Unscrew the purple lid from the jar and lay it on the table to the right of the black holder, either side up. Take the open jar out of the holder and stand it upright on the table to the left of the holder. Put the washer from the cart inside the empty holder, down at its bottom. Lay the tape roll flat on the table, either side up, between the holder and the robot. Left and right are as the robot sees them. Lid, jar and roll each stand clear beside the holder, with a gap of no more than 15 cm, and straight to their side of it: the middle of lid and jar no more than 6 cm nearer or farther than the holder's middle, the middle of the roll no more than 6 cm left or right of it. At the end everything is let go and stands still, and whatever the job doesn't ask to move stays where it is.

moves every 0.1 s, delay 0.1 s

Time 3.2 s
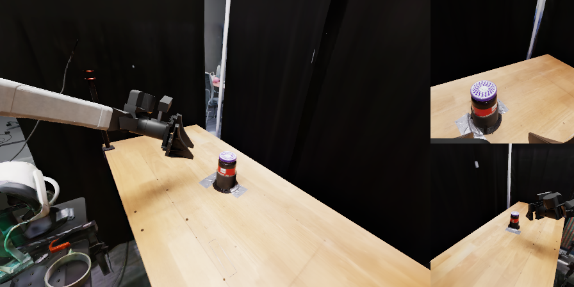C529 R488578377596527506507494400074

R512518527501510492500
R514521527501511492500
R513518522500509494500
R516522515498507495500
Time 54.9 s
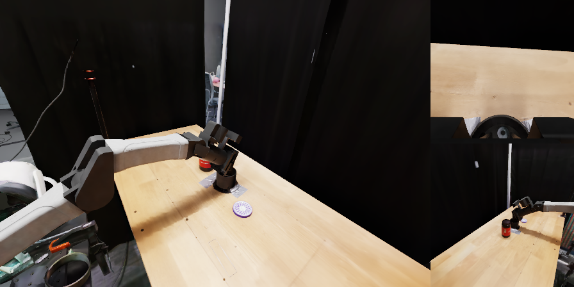C529 R520611391560560552566500425023

R481443483502500497500
R483446485504500496500
R483451484505500495500
R481454483505500495500
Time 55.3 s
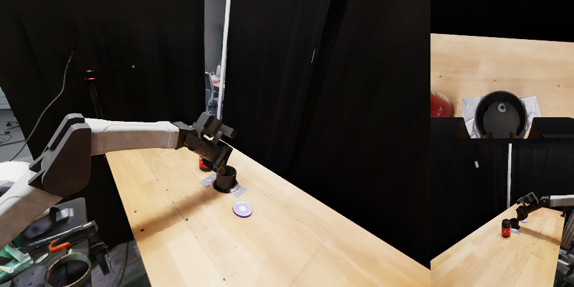C529 R512604383557566549566500424023

R479455479504500496500
R480453478504501496500
R482453478504501496500
R482458476502501498500
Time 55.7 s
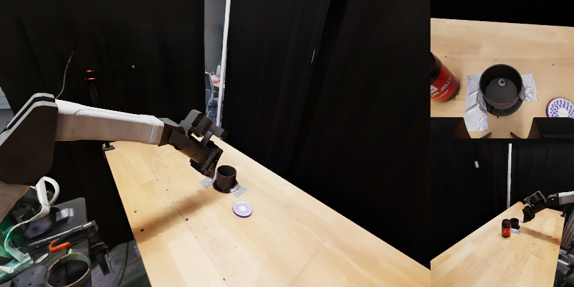C529 R501602374554570547566500424023

R481465473501502500500
R478472468498502503500
R482478472498502503500
R481481470497502505500
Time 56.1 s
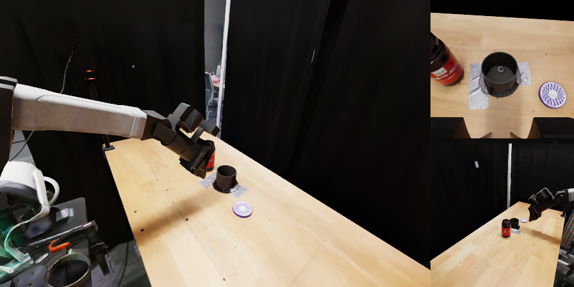C529 R493596366552573544565500424023

R477482468496502506500
R471483462495502507500
R477481470497501505500
R477481470497501505506
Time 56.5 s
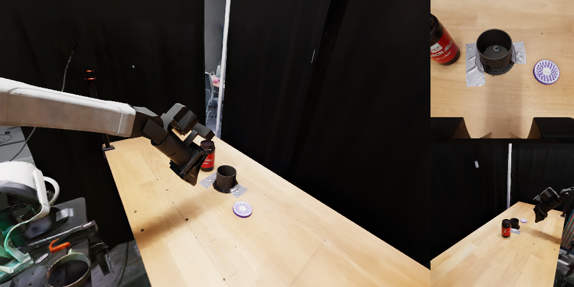C529 R487597358547580538564500423023

R476482469496501506505
R470485464495501508500
R476484471496501506500
R475484470496500506500
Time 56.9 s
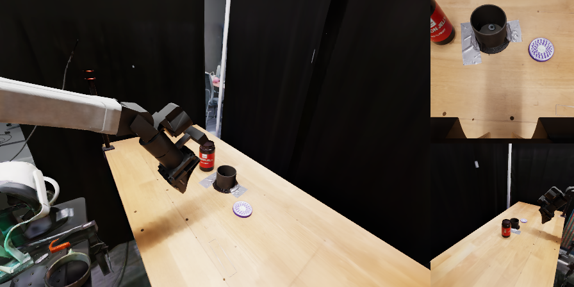C529 R478596347540586531562500422028

R474485469496500506500
R469487463495500508500
R475486471497500506500
R475486472497500506500
